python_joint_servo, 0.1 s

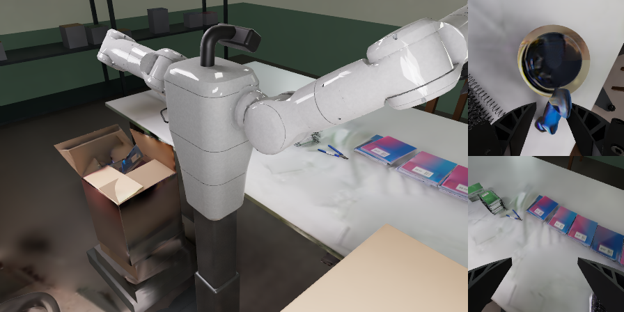R joints 88 -37 -85 -86 88 47 50, 459 -369 449, 50 31 -81, 52 -85 0, 89. L joints 39 9 -4 -98 -29 12 -48, 263 466 40, 11 -21 -97, -88 -47 -1, 47. Camera -534 -645 779, 58 63 -52, 74 -68 0
right.servo_j([1.532, -0.644, -1.482, -1.509, 1.529, 0.823, 0.865])
right.gripper.move(0.089)
left.servo_j([0.674, 0.156, -0.068, -1.704, -0.498, 0.209, -0.842])
left.gripper.move(0.047)

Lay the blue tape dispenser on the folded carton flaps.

right.gripper.move(0.090)
left.servo_j([0.656, 0.199, -0.099, -1.743, -0.496, 0.229, -0.890])
left.gripper.move(0.002)
